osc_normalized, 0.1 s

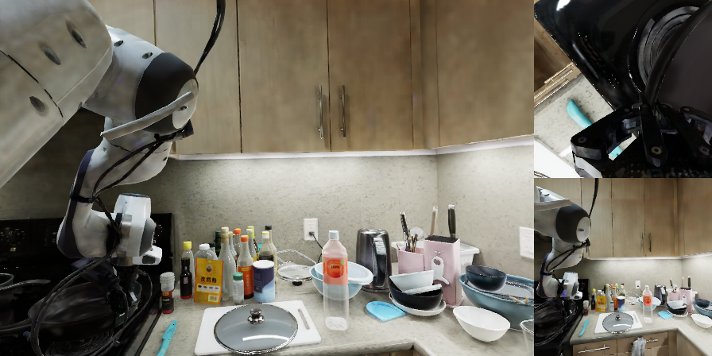R 499 362 119, -1 24 -97, 7 97 24, 6. Camera 16 -291 493, 92 38 -1, 38 -92 -3

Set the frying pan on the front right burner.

[-0.040, -0.026, -0.009, -0.006, -0.003, -0.004, 1.00]
